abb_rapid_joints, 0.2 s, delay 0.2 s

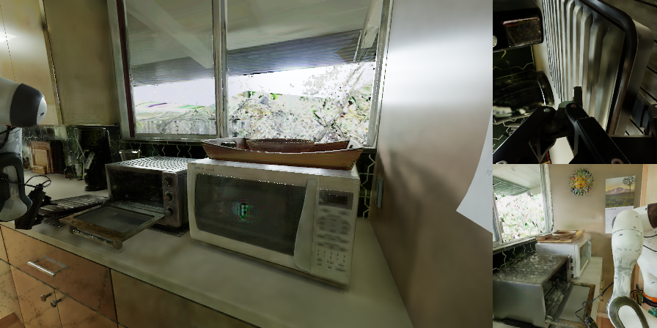R joints 29 23 41 -128 -123 127 57, 341 578 56, 80 42 -42, -44 -5 -90, 49. Camera 31 -590 422, 86 47 -18, 48 -88 0
MoveAbsJ [28.6,22.7,41.5,-127.6,-123.1,126.6,57.2], vmax, fine, tool0;
g_MoveTo 49.2;

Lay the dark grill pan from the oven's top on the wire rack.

MoveAbsJ [26.1,18.3,44.5,-130.1,-113.8,134.6,54.5], vmax, fine, tool0;
g_MoveTo 59.8;
